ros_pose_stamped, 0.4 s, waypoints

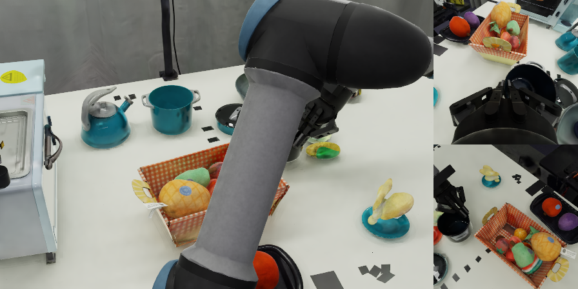R 573 -264 91, -12 63 -76, 95 31 10, 8. Camera -411 234 915, 76 -24 -61, -30 -95 0
pose: {position: {x: 0.5733, y: -0.2638, z: 0.0912}, orientation: {x: -0.538, y: -0.770, z: -0.240, w: 0.247}}
gripper: {position: 0.0077}

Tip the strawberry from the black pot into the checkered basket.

pose: {position: {x: 0.5727, y: -0.2633, z: 0.0785}, orientation: {x: -0.538, y: -0.770, z: -0.236, w: 0.249}}
gripper: {position: 0.0030}
